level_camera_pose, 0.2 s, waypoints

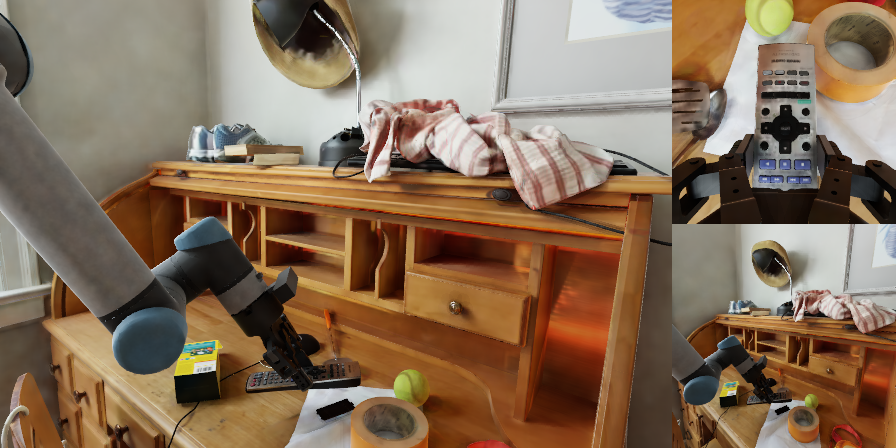R -50 358 597, 57 82 2, 4 0 -100, 47. Camera 442, 0 17 99, 100 -1 0
R487590399557582502504500400047

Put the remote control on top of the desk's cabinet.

R485586399557582502505500400006
